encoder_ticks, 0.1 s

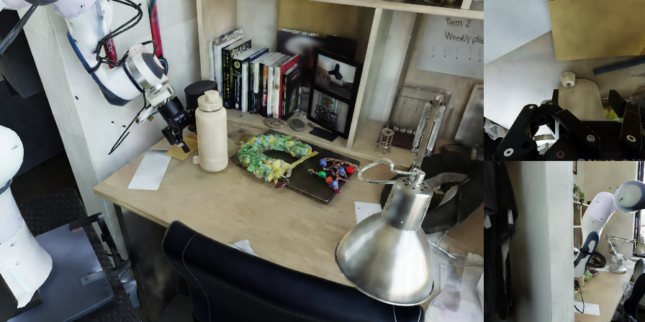R joints 42 33 -12 -115 -45 136 134, 553 206 54, 28 -50 -82, 91 40 6, 75. Camera 124 -683 683, 46 67 -58, 82 -57 0
2523,2419,1916,740,1542,3592,3569,75

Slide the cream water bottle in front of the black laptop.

2515,2434,1906,738,1534,3616,3570,76
